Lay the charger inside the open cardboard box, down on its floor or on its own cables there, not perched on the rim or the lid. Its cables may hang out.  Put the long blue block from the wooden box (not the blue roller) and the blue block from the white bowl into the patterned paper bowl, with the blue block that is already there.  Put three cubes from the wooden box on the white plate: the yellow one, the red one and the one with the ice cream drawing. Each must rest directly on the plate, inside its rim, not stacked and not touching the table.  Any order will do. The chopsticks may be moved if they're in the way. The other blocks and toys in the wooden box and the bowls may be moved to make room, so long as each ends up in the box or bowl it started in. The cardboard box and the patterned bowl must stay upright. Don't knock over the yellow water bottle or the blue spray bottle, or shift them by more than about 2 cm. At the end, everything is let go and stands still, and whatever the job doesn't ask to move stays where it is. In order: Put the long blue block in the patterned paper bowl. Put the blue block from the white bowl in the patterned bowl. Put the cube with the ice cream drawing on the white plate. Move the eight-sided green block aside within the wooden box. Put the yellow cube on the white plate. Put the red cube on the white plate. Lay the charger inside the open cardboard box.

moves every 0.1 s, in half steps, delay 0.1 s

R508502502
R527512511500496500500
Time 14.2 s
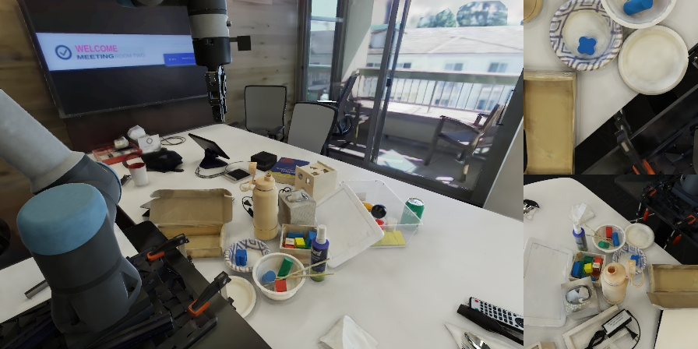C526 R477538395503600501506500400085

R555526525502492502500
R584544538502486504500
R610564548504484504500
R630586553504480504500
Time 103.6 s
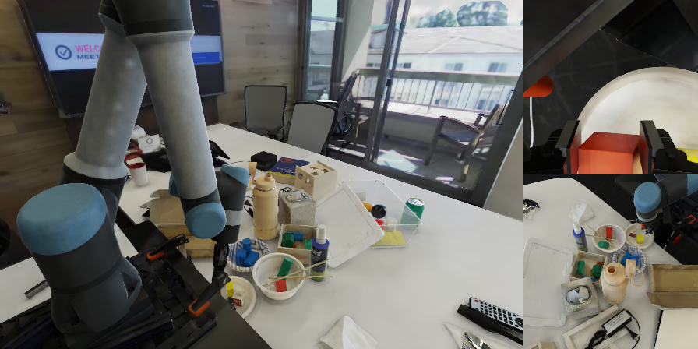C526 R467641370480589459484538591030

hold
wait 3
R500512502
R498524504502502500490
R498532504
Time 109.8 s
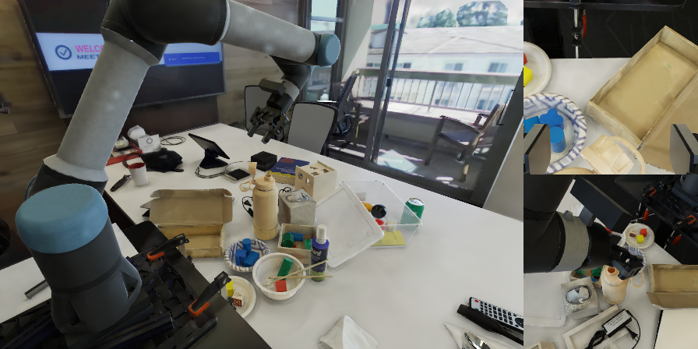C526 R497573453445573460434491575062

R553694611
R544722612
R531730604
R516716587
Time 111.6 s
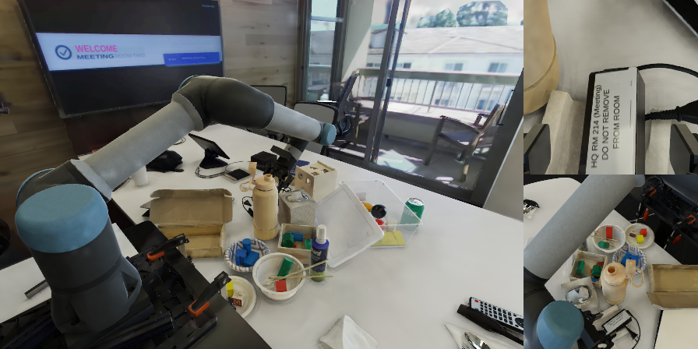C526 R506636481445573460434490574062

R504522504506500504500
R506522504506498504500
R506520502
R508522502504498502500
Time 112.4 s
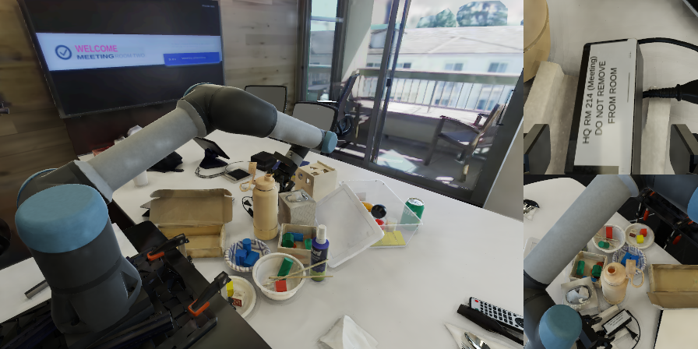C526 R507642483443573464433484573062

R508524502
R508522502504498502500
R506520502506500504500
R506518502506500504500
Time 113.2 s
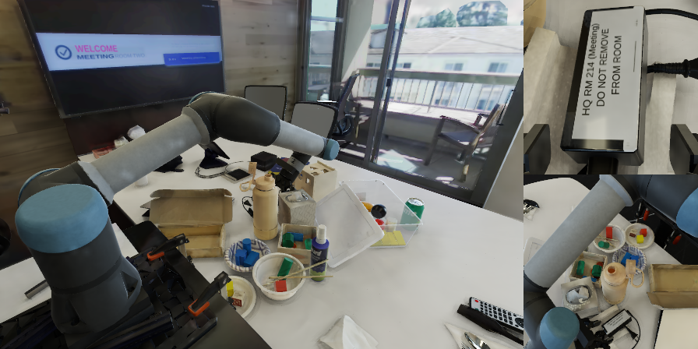C526 R508649485441573466433479571062

R496508494
R496504494
R496502496
R496500496
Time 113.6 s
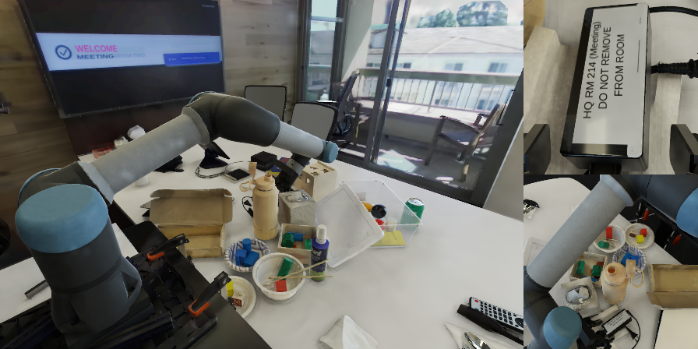C526 R507651483441573466433479571062

R498498498
R496498496
R498498498
R498496498
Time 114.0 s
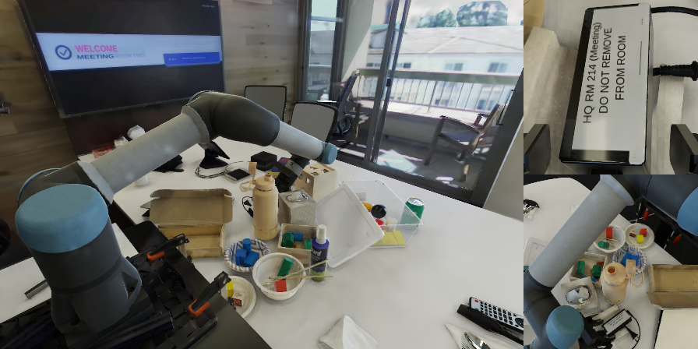C526 R506652483441573466433479571062

R498496498
R496498498
R496498498
R498496500
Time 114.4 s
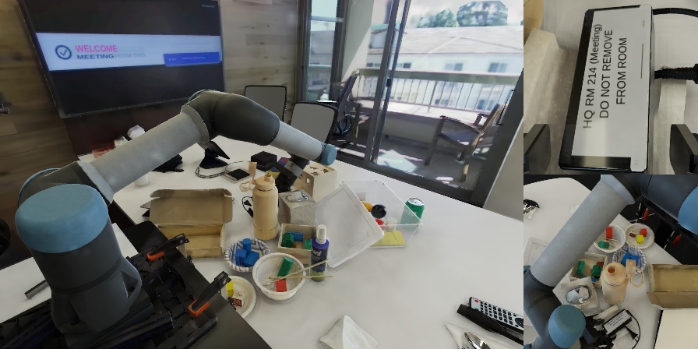C526 R506653482441573466433479571062

R498496500
R498496500
R498496500
R498496498
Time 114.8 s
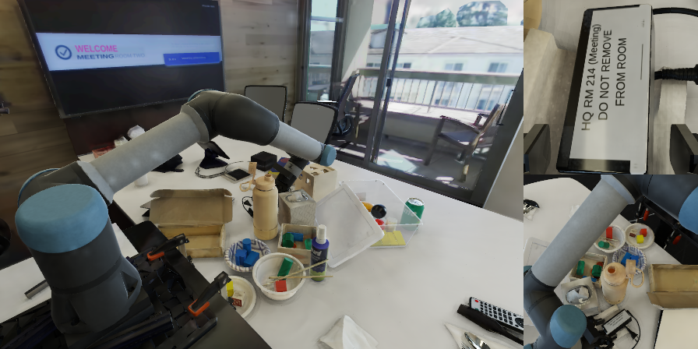C526 R505653482441573466433478571062

R498496498
R498496498
R500494500
R500494502
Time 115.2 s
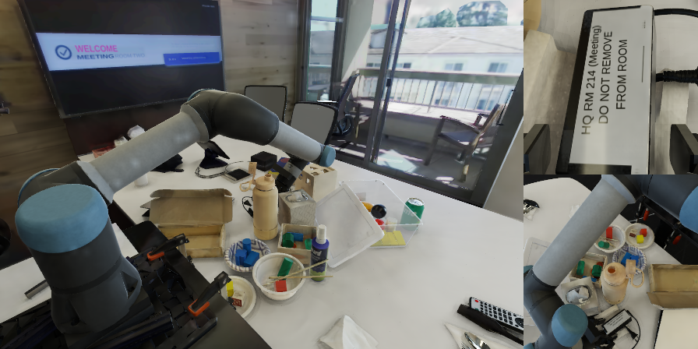C526 R505654482441573466433478571062

R500492502
R500492502
R502494500
hold
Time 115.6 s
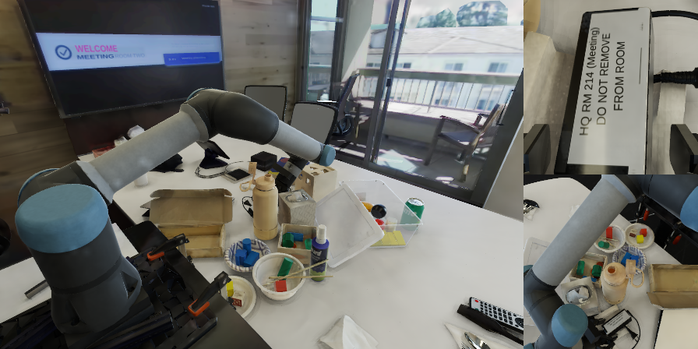C526 R505653482441573466433478571062

hold
R500500500502498500470
R500500500502498500470
R500500500502500500472
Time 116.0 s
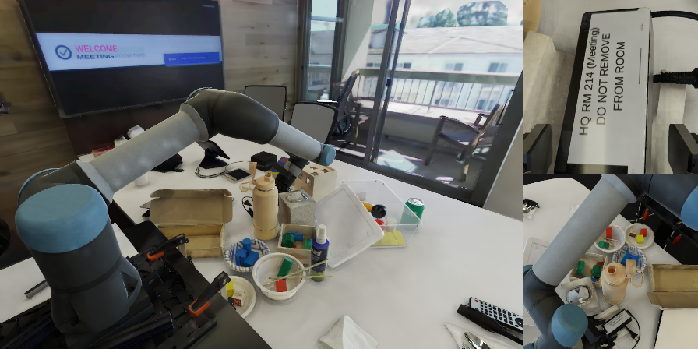C526 R505653482441573467433478570046

R500500500500500500486
R500500500500500500486
R502500498500500500486
hold
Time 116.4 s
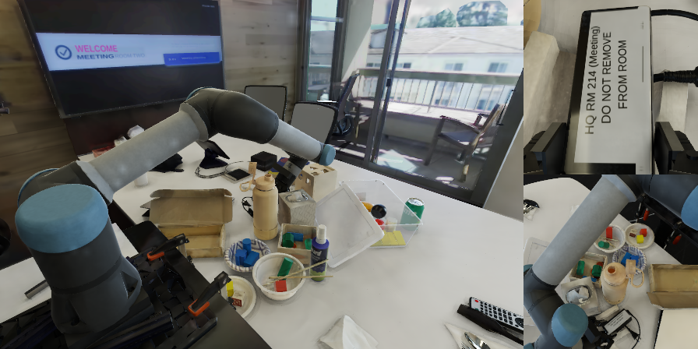C526 R505653482441573467433478571046

hold
hold
hold
R510490506
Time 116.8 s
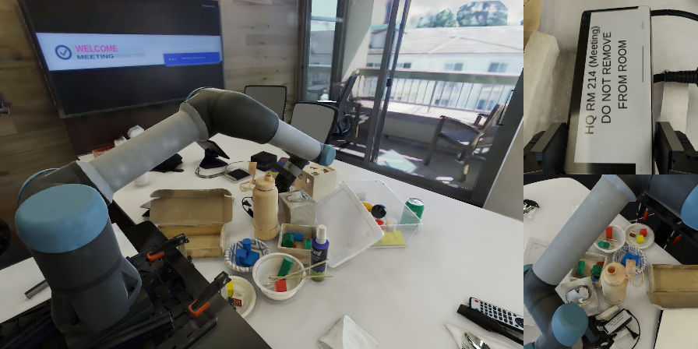C526 R505653482441573467433478571046

R519480511
R521436511
R514400505
R508372502
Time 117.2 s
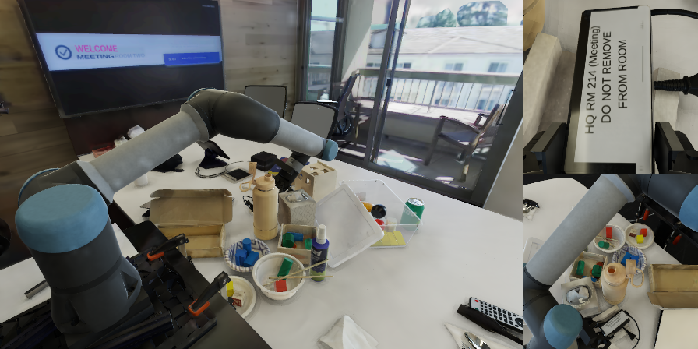C526 R507643484441573467433478571046

R510368504
R510368504
R510366504
R510366504
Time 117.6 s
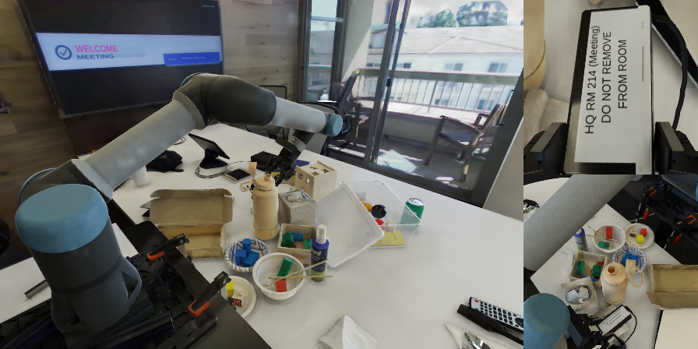C526 R508620484440573467433478571046

R510364504
R494370492496512496490
R475376479492526492490
R458386466491536488490
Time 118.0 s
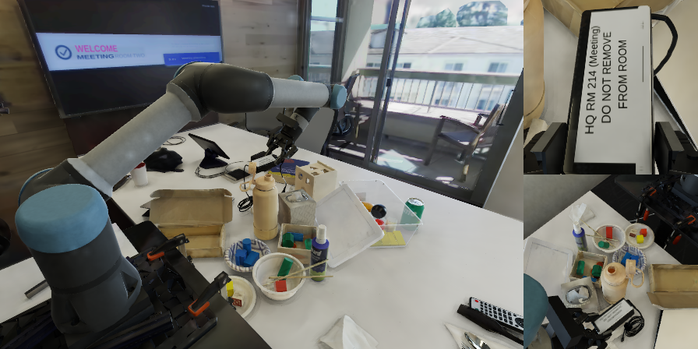C526 R508600484440573468436480574046

R452388462493538488490
R446394457491538488490
R444394455491538488490
R440398455491538488490
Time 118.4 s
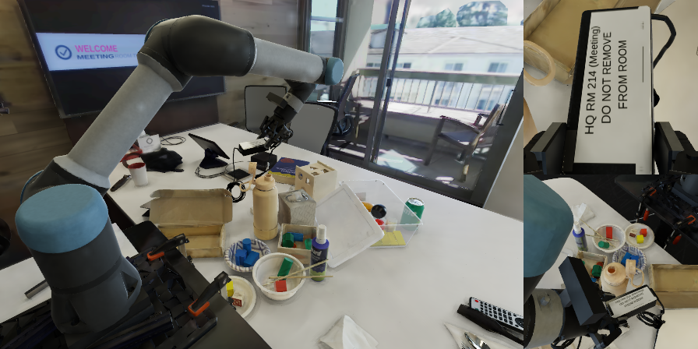C526 R499580477439576478453489588046

R440402453491538488490
R436404453491538488490
R436404451491538488490
R434406449491538488490
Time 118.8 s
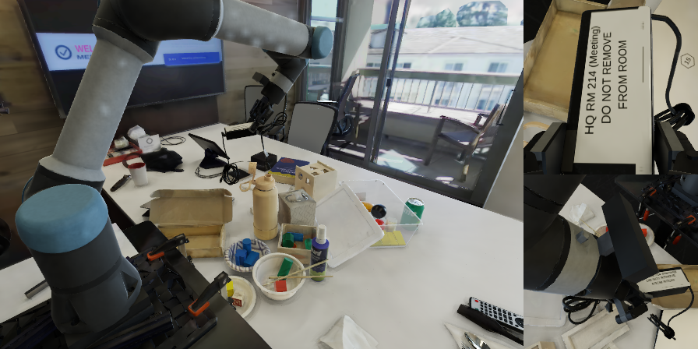C526 R486560468442580488477498597046

R434406449491538488490
R432410449491536488490
R432410449491536490490
R433412447491538490490
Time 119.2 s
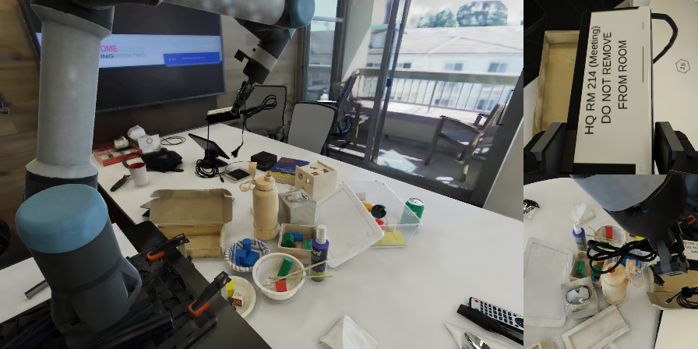C526 R474544458446584496500505600046

R433412447491538488490
R456444466494524492490
R481474485498510496490
hold
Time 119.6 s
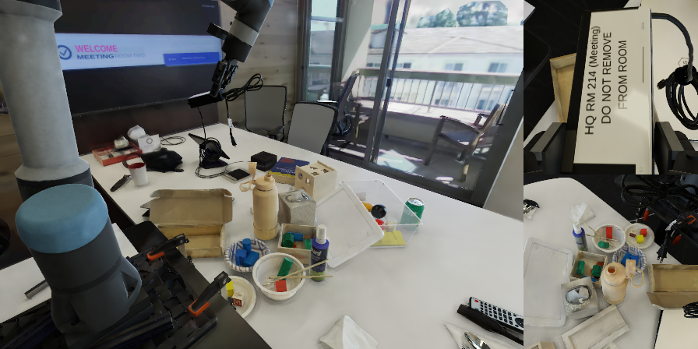C526 R466532452451587501517509598046

hold
hold
hold
hold
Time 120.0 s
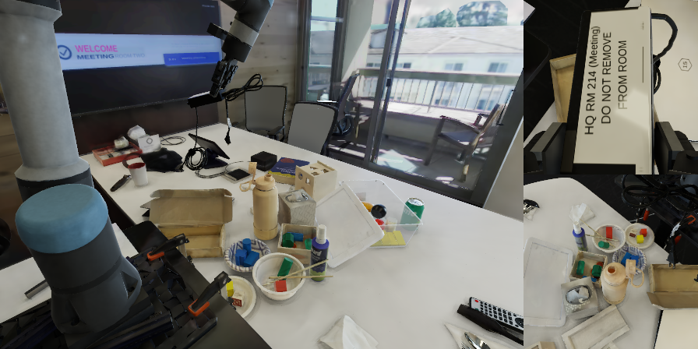C526 R466532452451587501517508598046

hold
hold
hold
hold
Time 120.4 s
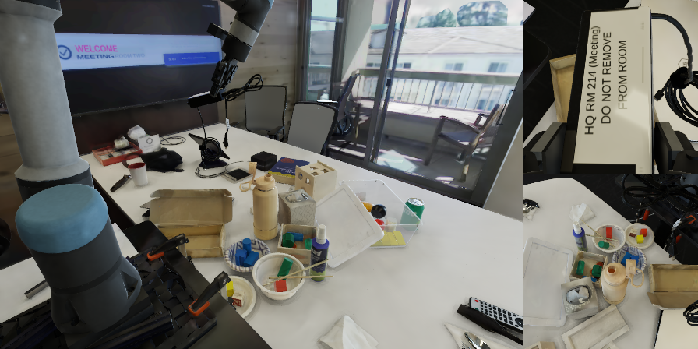C526 R466532452451587501517508598046

hold
hold
hold
hold
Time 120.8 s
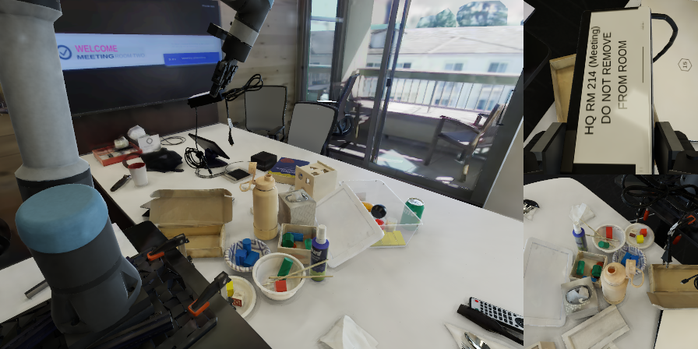C526 R466532452451587501517508598046

hold
hold
hold
hold
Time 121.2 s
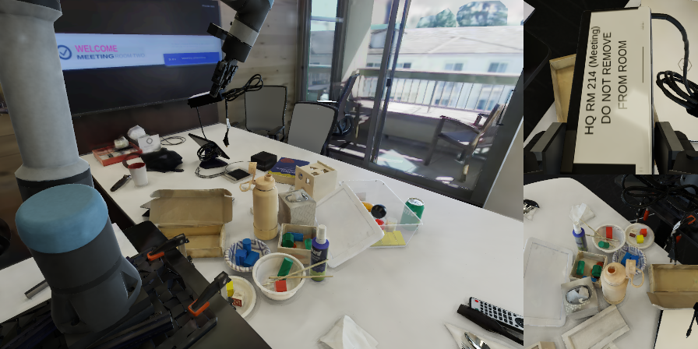C526 R466532452451587501517508598046

hold
hold
hold
hold
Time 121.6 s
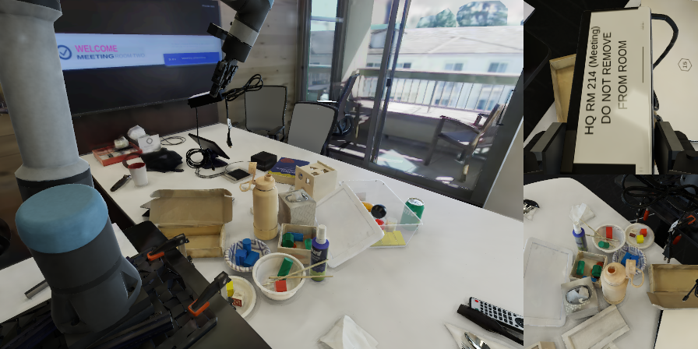C526 R466532452451587501517508598046

hold
hold
hold
hold
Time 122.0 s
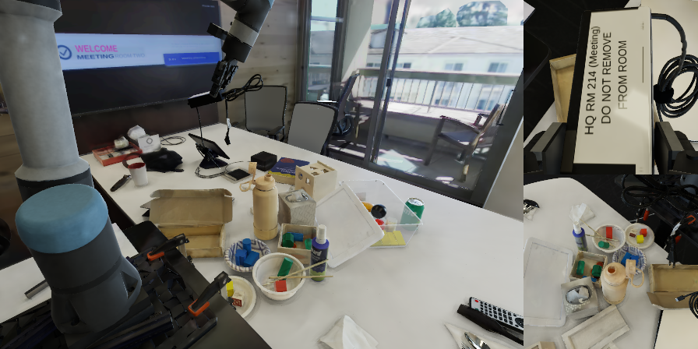C526 R466532452451587501517508598046

hold
hold
hold
hold
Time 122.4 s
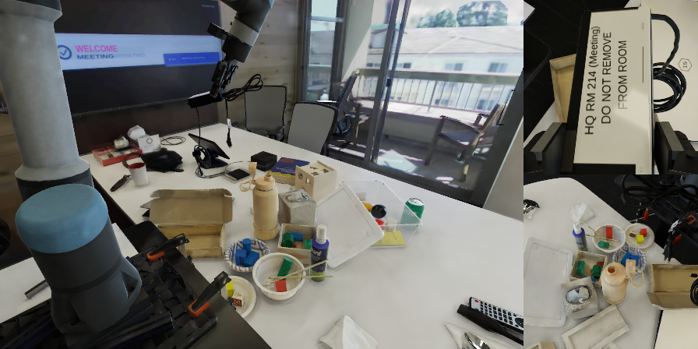C526 R466533452451587501517508598046

hold
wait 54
R506510490
R524532463502500498490
R544564424504502496490
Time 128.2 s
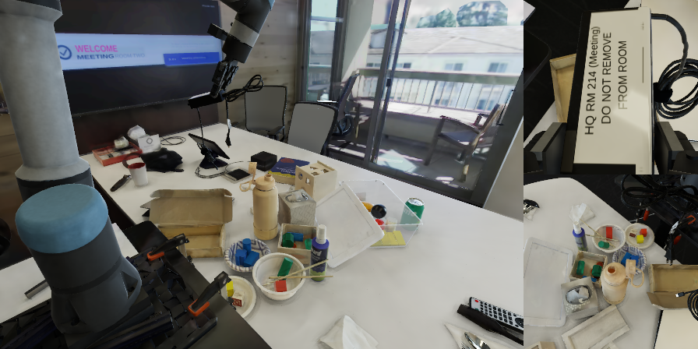C526 R467535450451587501517508598045

R556592387506502494490
R553610360506502494490
R540620348506500494490
R522620349506500494490
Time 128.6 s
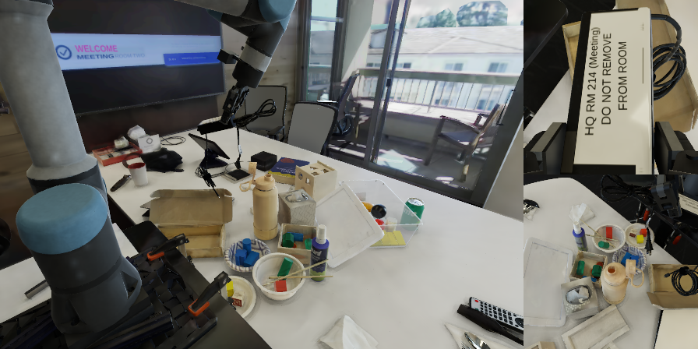C526 R476554427453588505519504598045

R505612364506500494490
R493590392504500494490
R491556431
R494524470
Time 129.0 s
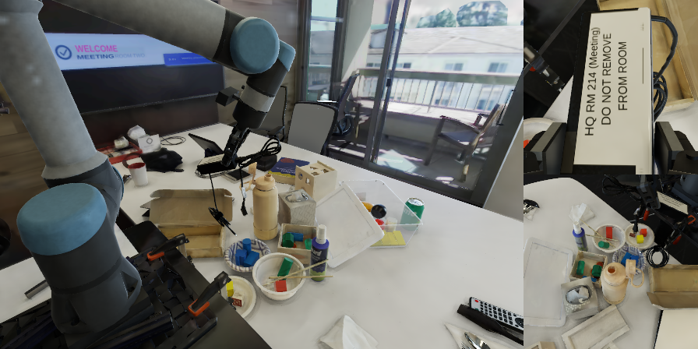C526 R476571406456589508519501598045

R498504494
hold
hold
hold
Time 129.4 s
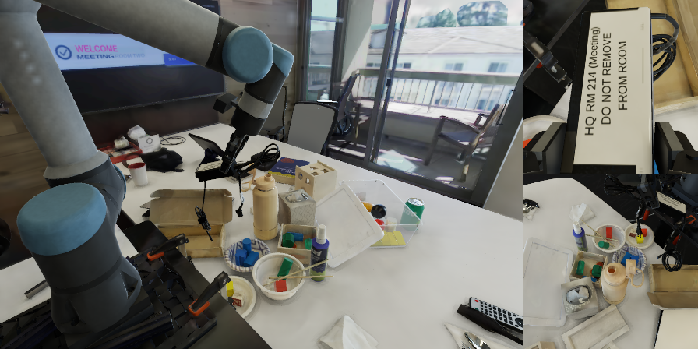C526 R476572405456589508519501598045

hold
hold
hold
hold
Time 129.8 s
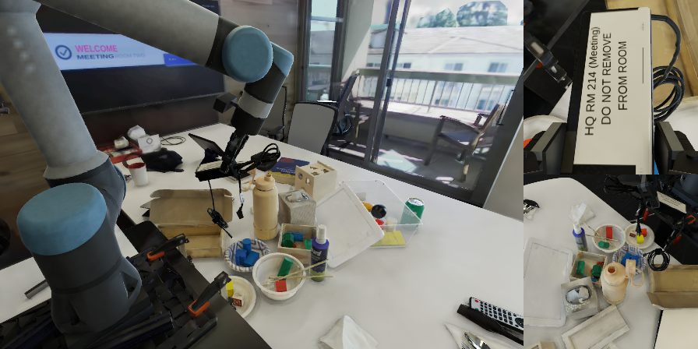C526 R476572405456589508519501598045

hold
hold
hold
hold
